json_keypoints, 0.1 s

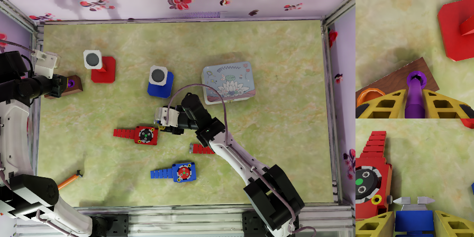R 382 81 39, 13 82 -56, 99 -14 2, 35. L 520 416 105, 42 -11 -90, -26 -96 -1, 13. Camera 307 20 862, 9 0 -100, -2 -100 0
{"right": {"points": [367.1, -17.0, 107.2, 355.0, 84.7, 38.8, 409.5, 77.1, 40.1]}, "left": {"points": [469.7, 429.2, 213.3, 515.3, 400.0, 104.9, 524.2, 432.2, 105.1]}}

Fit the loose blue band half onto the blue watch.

{"right": {"points": [367.2, -16.9, 107.3, 362.5, 83.7, 39.1, 402.3, 78.2, 40.1]}, "left": {"points": [475.2, 426.8, 209.4, 521.7, 402.7, 100.9, 527.2, 422.1, 100.8]}}
